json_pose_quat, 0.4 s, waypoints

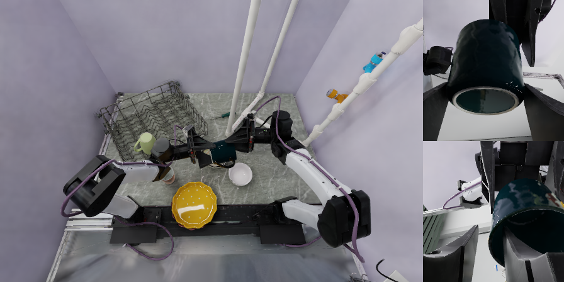R 211 -74 294, 11 99 -11, -18 -9 -98, 29. L 195 -17 244, 18 -98 9, 18 13 98, 85. Camera -123 6 855, 52 -2 -86, -1 -100 2
{"right": {"position": [0.211, -0.074, 0.294], "rotation": [0.667, -0.738, 0.102, 0.020], "gripper": 0.029}, "left": {"position": [0.195, -0.017, 0.244], "rotation": [0.739, 0.661, 0.127, -0.008], "gripper": 0.085}}

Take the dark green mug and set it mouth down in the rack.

{"right": {"position": [0.208, -0.115, 0.297], "rotation": [0.660, -0.743, 0.107, 0.023]}, "left": {"position": [0.213, 0.004, 0.245], "rotation": [0.734, 0.664, 0.144, 0.001], "gripper": 0.044}}
